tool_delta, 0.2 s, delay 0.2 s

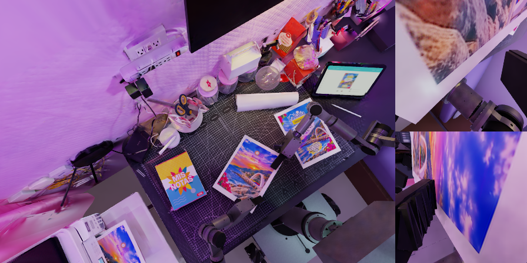R 342 1094 59, -47 51 -73, 27 86 43, 40. L 244 1083 -118, 77 59 26, 37 -73 57, 69. Camera 1151, -1 98 19, 100 1 0

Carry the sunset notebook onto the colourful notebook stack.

R506477484519500501490 L497510479500500500489
